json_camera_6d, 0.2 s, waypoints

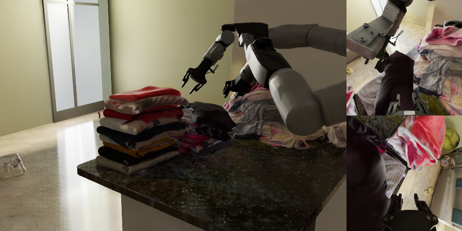R 59 -111 1365, -60 78 -16, -79 -61 -4, 33. L 212 -76 1259, -23 41 88, 97 12 20, 33. Camera 443, 0 -97 -26
{"right": {"position": [0.059, -0.111, 1.365], "rotation": [0.136, -0.103, -0.985, -0.787, -0.615, -0.044], "gripper": 0.033}, "left": {"position": [0.212, -0.076, 1.259], "rotation": [0.021, -0.903, 0.430, 0.972, 0.118, 0.201], "gripper": 0.033}}

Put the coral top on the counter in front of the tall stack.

{"right": {"position": [0.057, -0.138, 1.342], "rotation": [0.015, -0.196, -0.980, -0.751, -0.650, 0.118], "gripper": 0.040}, "left": {"position": [0.170, -0.101, 1.219], "rotation": [-0.051, -0.921, 0.386, 0.948, 0.077, 0.308], "gripper": 0.040}}
